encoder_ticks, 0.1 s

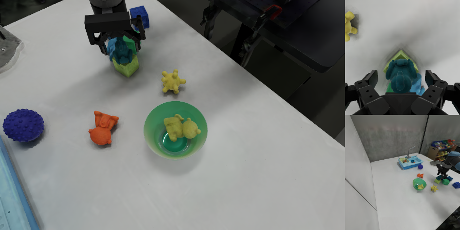R joints -209 -58 116 -148 -90 -86, 533 -137 90, 0 0 -100, 84 -54 0, 82. Camera 713 280 533, -31 -33 -89, -75 66 1
-325,1390,3367,362,1025,1069,82

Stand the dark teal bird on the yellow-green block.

-325,1375,3366,378,1025,1069,82
